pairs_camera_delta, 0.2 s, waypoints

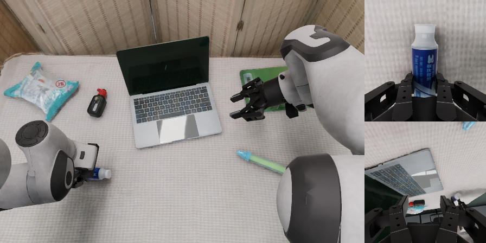R 162 -46 830, -74 28 61, -12 84 -53, 52. L -312 164 878, 3 43 90, -6 90 -43, 28. Camera 886, -3 -42 -91

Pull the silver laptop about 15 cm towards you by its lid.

R: position x=+12 y=-26 z=+15 rotation rx=-1.5 ry=+0.7 rz=+0.2 grip=+1 | L: position x=+0 y=+0 z=+0 rotation rx=+0.0 ry=-0.2 rz=+0.0 grip=+34
